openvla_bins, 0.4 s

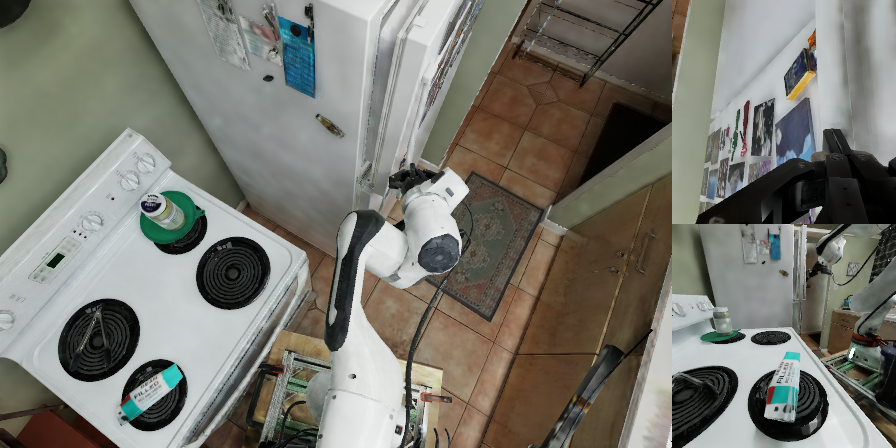R 186 -135 860, 5 -55 84, -100 -1 5, 0. Camera 1159, 0 -35 -94

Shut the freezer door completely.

116 123 130 127 128 127 0
